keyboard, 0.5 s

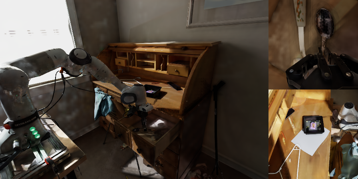R 44 653 791, 10 99 -13, 10 12 99, 11. Camera 847, -2 38 92, 100 6 0

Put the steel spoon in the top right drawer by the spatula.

> r2 w1 z19
